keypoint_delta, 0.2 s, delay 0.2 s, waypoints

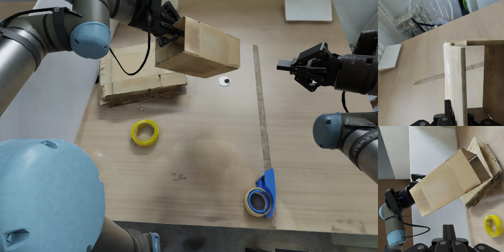R 204 408 360, -85 27 45, 24 96 -13, 0. L -33 457 540, 77 61 17, -9 38 -92, 4. Camera 788, -5 89 44, 100 5 0

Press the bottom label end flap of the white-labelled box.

R500499502500502498500502498 L517509536517455404525469396
